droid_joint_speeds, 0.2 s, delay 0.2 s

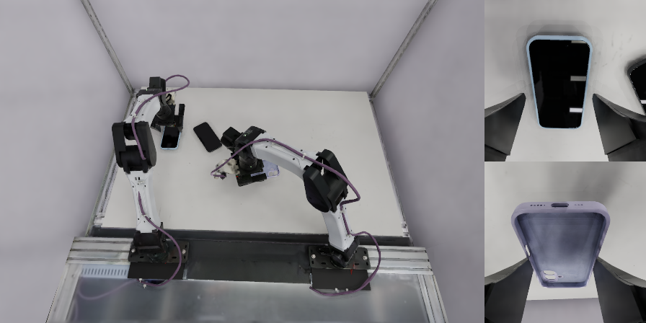R joints 50 120 100 -67 5 -56, 287 -26 79, 10 -1 -99, 96 28 10, 75. L joints 4 133 112 -46 3 4, 503 343 39, 35 0 -94, 0 -100 0, 89. Camera -168 14 949, 49 2 -87, 3 -100 0

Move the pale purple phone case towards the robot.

[0.00, 0.00, 0.00, 0.00, 0.00, 0.00, 0.31, -0.01, -0.04, -0.01, 0.01, -0.01, -0.05, 0.00]
